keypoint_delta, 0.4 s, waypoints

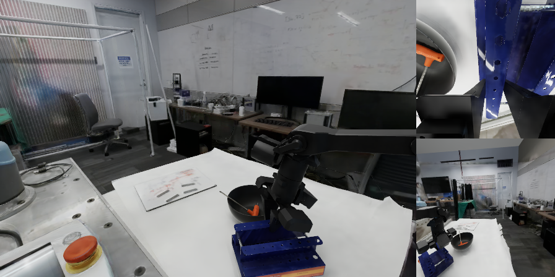R 152 391 422, -26 96 -4, 13 -1 -99, 21. Camera 490, -1 34 94, 100 2 0

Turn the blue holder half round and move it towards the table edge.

R525500508507501450519502498
